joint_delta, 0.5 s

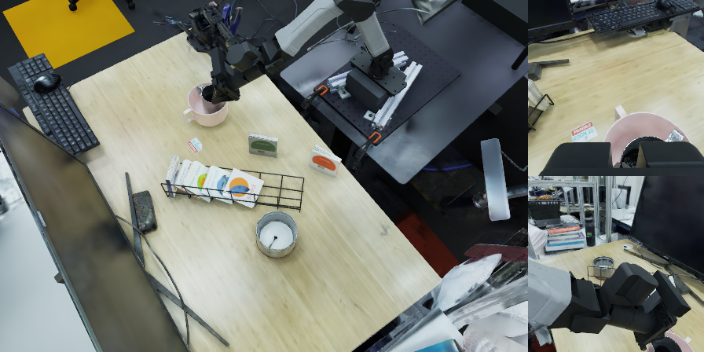R joints -24 118 76 9 8 5, 494 -238 117, 71 -46 -54, -55 -84 0, 1. Camera 942 470 1245, -30 -33 -89, -74 67 0

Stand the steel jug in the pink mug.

R502534491534503502499
